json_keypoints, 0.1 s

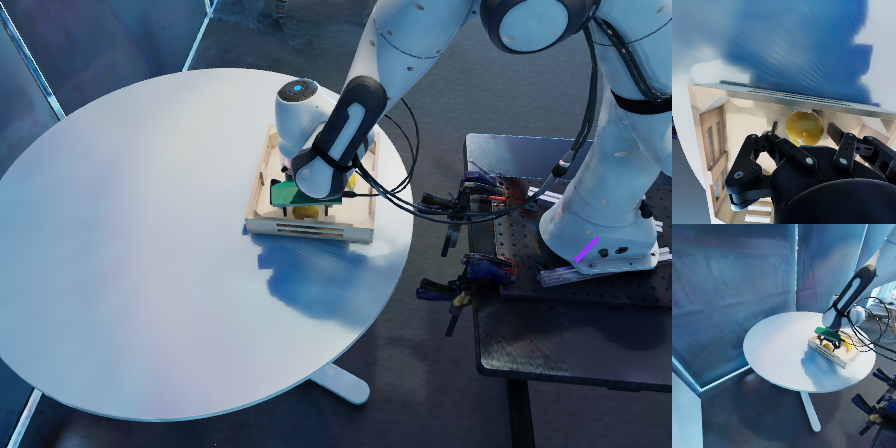R 559 -43 23, 0 0 -100, 99 14 0, 83. Camera 416 628 906, 7 -59 -80, -99 -11 0
{"arm": {"points": [558.8, -43.4, 143.5, 508.4, -50.0, 23.3, 610.1, -36.0, 23.7]}}

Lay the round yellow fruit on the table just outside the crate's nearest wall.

{"arm": {"points": [558.5, -42.8, 144.8, 510.1, -49.2, 24.6, 607.9, -35.8, 25.0]}}
